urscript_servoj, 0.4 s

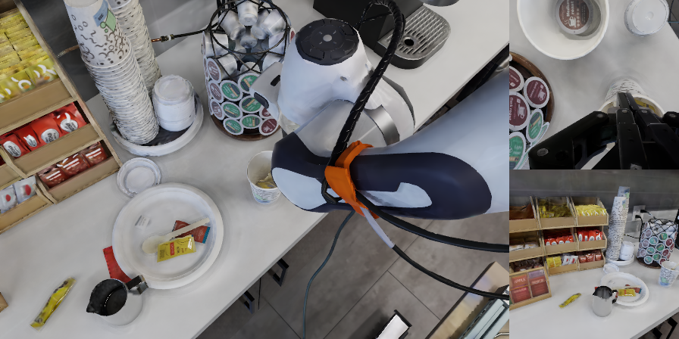R joints 2 2 -7 -137 -7 148 -53, 524 -53 148, 11 -8 -99, -79 59 -13, 2. Camera 294 238 805, 35 -29 -89, -65 -76 0
servoj([0.0292, 0.0425, -0.1138, -2.3937, -0.1144, 2.5837, -0.9322])
rq_move(248)

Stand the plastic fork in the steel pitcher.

servoj([0.0417, -0.1307, -0.1055, -2.2974, -0.1117, 2.3093, -0.9343])
rq_move(255)
